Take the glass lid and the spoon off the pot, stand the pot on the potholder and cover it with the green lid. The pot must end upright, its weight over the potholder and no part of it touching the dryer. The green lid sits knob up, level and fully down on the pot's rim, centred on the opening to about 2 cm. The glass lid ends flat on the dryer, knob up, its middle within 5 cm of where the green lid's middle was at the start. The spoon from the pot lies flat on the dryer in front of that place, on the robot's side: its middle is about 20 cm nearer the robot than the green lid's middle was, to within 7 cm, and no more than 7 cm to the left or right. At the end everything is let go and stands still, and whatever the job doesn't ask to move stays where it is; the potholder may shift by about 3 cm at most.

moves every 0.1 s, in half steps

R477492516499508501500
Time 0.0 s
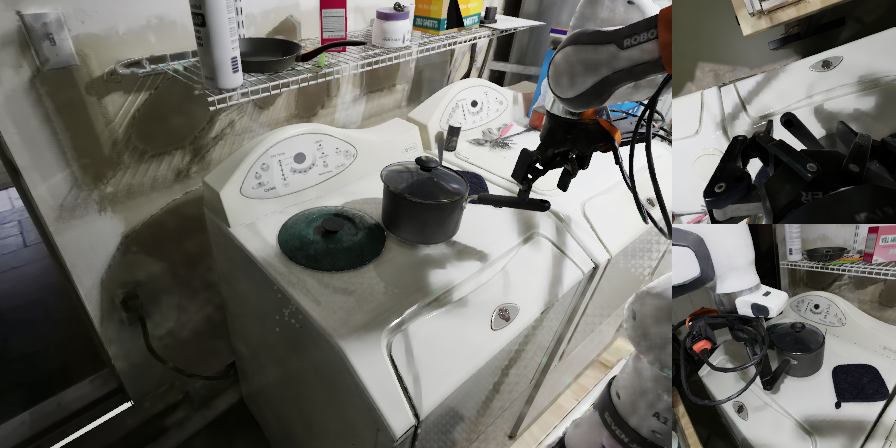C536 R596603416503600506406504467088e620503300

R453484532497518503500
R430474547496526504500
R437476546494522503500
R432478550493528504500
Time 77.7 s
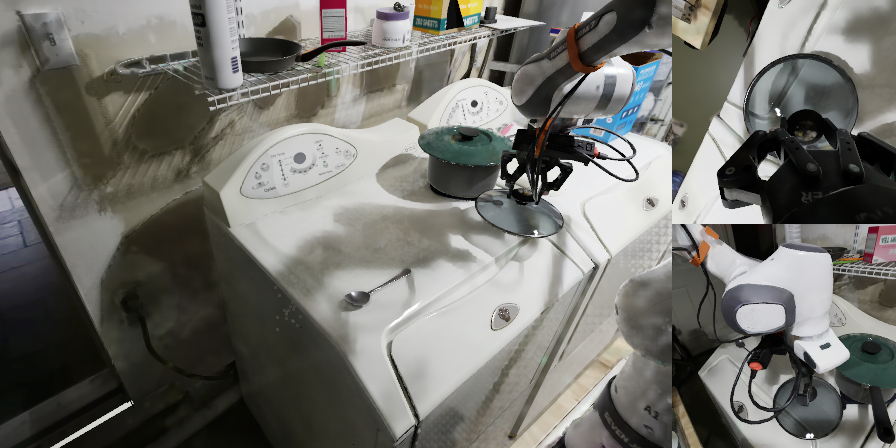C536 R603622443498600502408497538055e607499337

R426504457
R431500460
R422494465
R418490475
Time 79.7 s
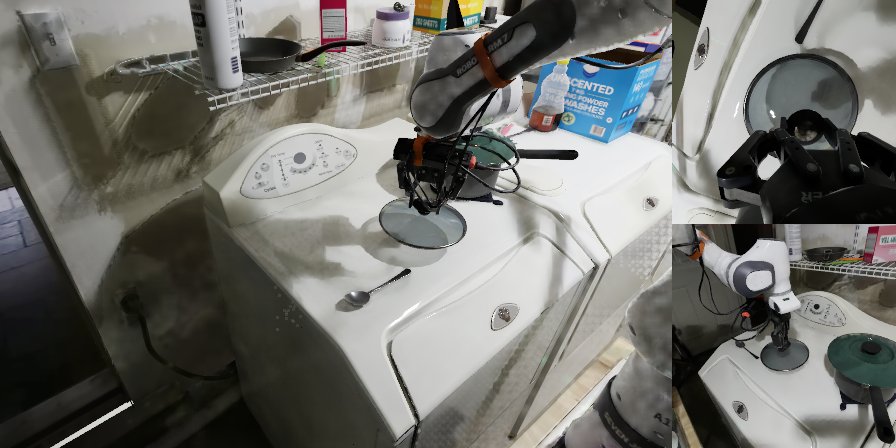C536 R545622434499600502408498538055e597500340

R398504509497498500490
R413504508
R410504508
R406506509
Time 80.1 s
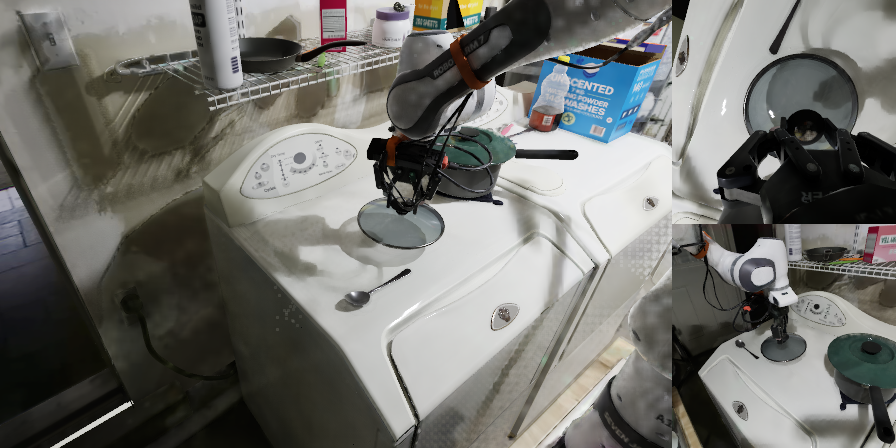C536 R534622434499600502407498538055e594501344

R396506507
R412506507
R408508505496500498490
R405508505
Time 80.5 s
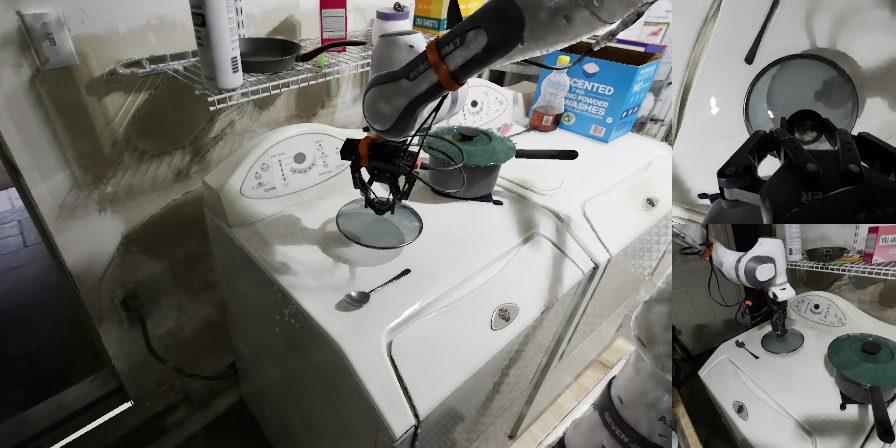C536 R522623434499600502407498537055e590503349

R395508506
R409508507
R406512507
R403516506
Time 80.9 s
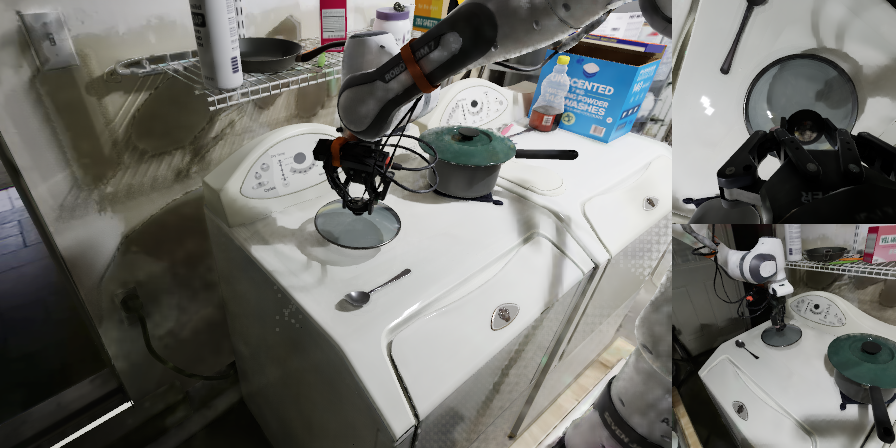C536 R509623434499600502407499538055e584507354

R395518506
R409516504
R428524503
R445532504
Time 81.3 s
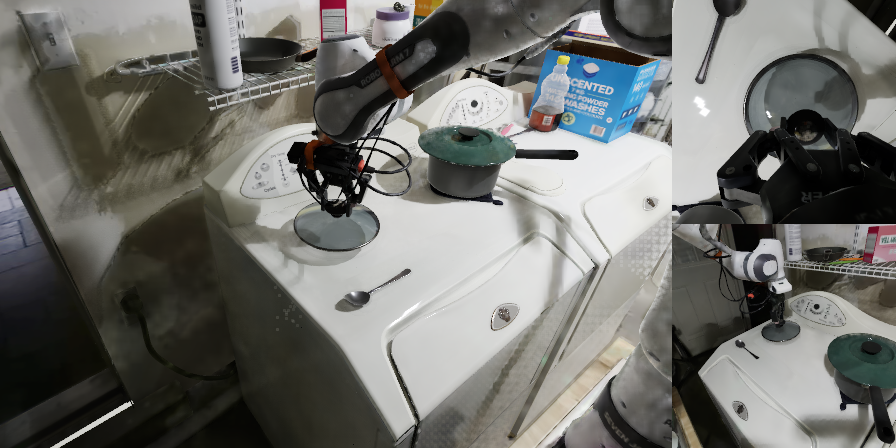C536 R498625434499600502407499538055e579510358

R463538504
R473542503
R479540503
R480536502
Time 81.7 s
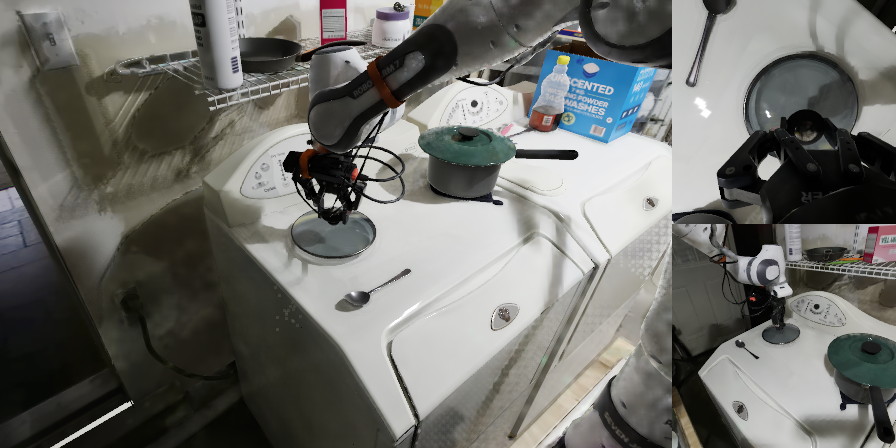C536 R497630434501600500407501538055e577512361

R479530503
R477524505
R477520505
R477518505
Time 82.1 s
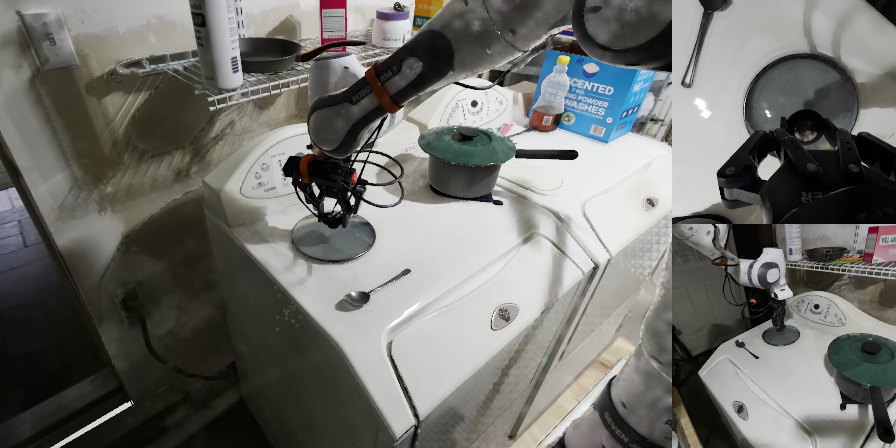C536 R497632434501600500407501538055e576513362

R479516503500500503525
R479516503500500503525
R479516503500500503525
R480518502500500503518
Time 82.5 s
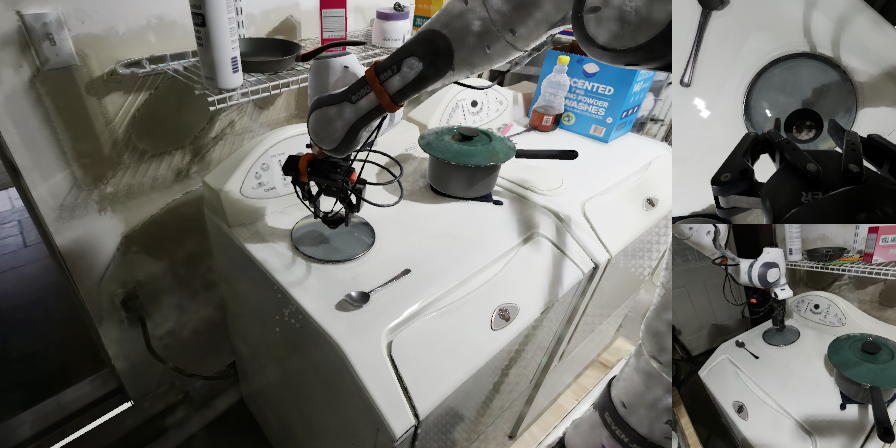C536 R496632435501600500407500538074e576514363

R482520500499500501509
R484520501
R487516501
R494508503
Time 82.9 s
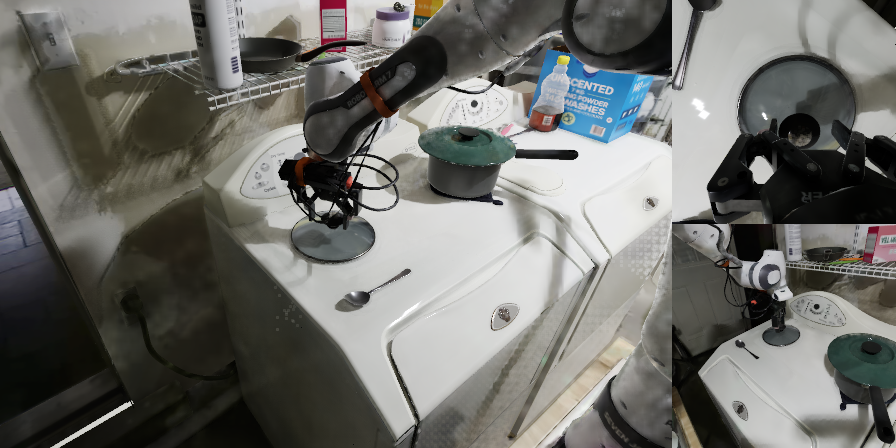C536 R495634434500600500407501538079e575515364

hold
R500496500
R501494499
R502496496
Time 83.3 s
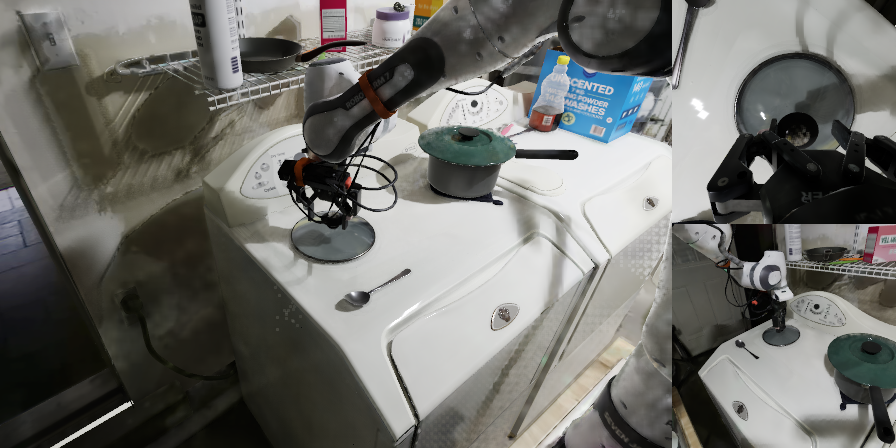C536 R494635435500600500407500538079e575515364

R505452493500500500509
R506406492500500500509
R523370469500500500508
R543348443
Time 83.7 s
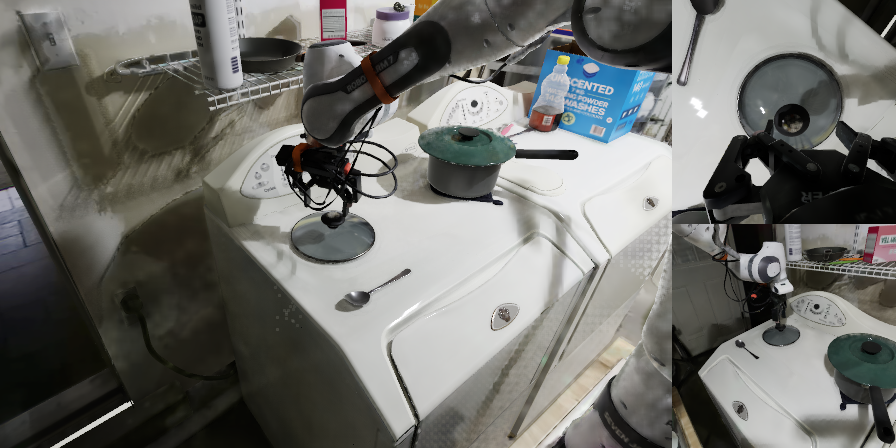C536 R493624436499600502408498539088e577513361

R544384441
R541430450496496498500
R533476459494496497500
R527504470493496495500
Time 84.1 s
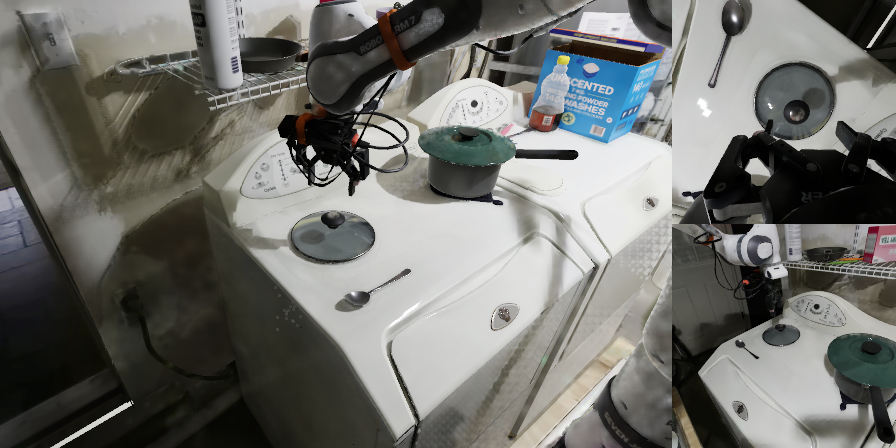C536 R496611432499600503408497540088e582507353

R521512476493494495500
R518508478494494497500
R513502485496496498500
R509496489
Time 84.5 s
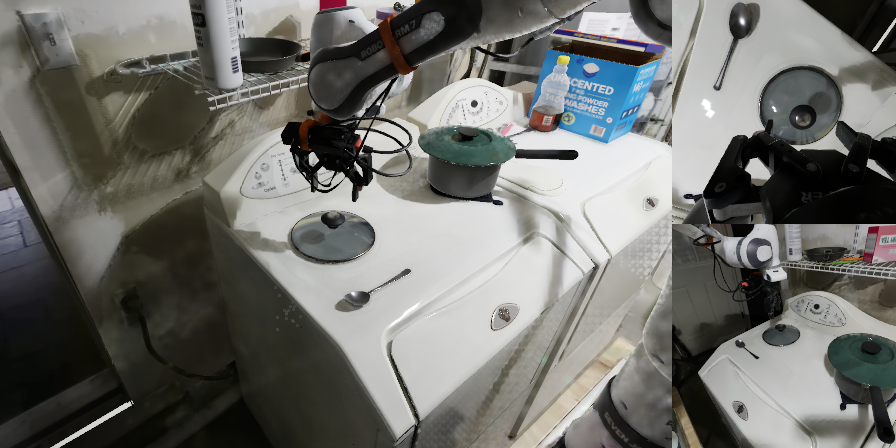C536 R498614430500600501408500538088e582507353

R507492493
R506492497
R504494499
hold
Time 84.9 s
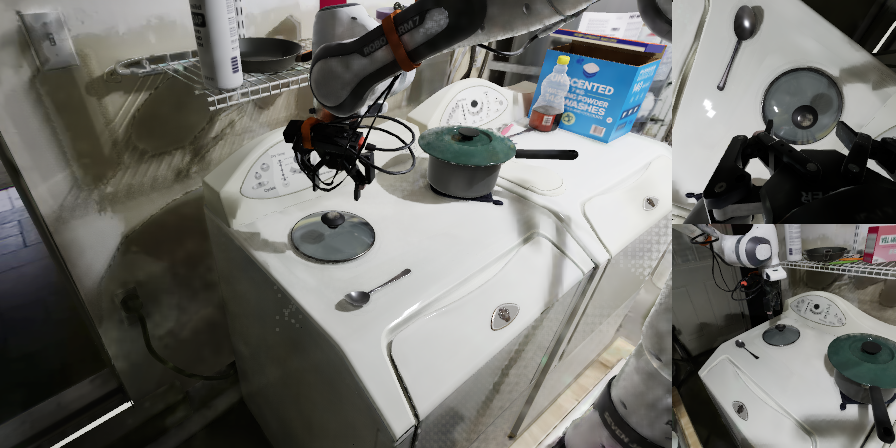C536 R499612429500600500407500538088e583506352

hold
hold
R497502503
R497502503
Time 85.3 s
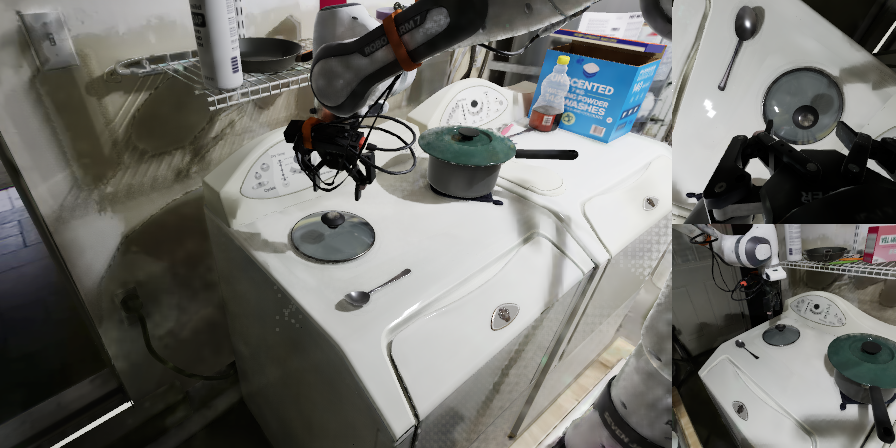C536 R499612429500600500407500538088e583506352

R497502503
R497502503
R497502503
R497502503
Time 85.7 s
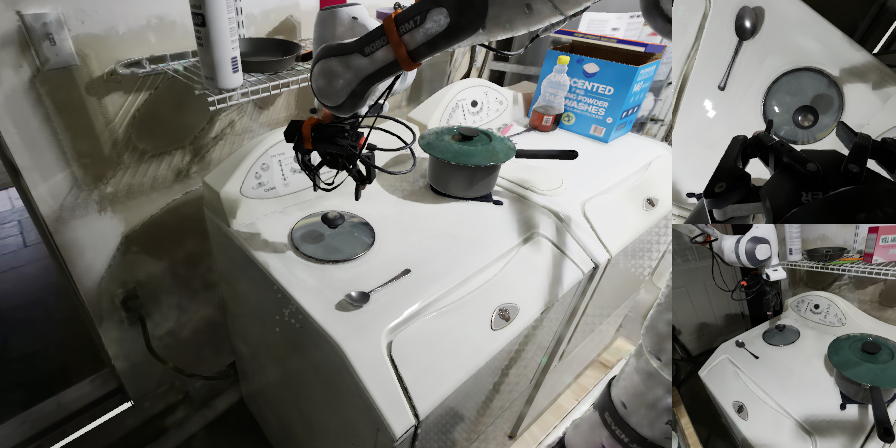C536 R499612429500600500407500538088e583506352

R497502503
R497502503
R497502503
R497502503
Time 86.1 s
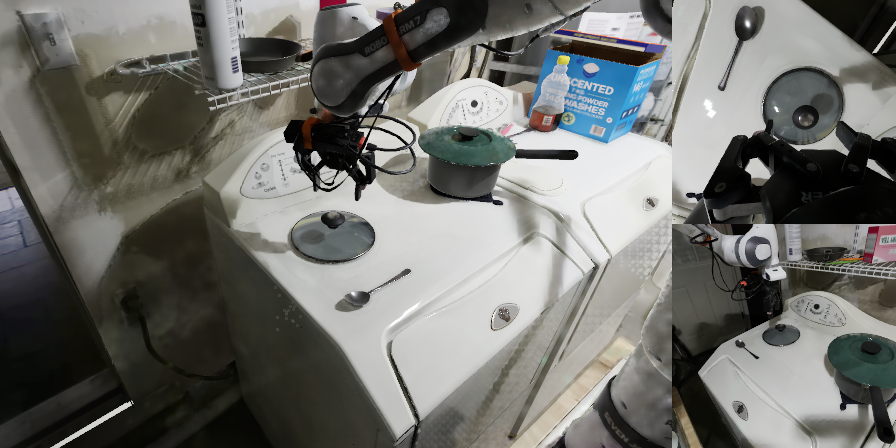C536 R499612429500600500407500538088e583506352

R497502503
R497502503
R497502503
R497502503
R497500503
R497500503
R497498503
R497498503
R497498503
R497500503
done
